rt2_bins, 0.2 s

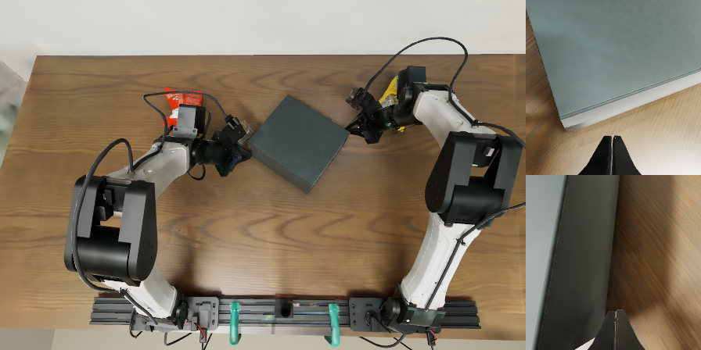R 466 -185 52, 15 63 -76, 84 -48 -24, 0. L 379 90 72, 22 -71 -67, -84 -49 24, 0. Camera 68 35 794, 34 2 -94, 1 -100 -2

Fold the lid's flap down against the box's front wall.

0 123 128 128 128 129 126 255 133 128 128 128 129 128 255
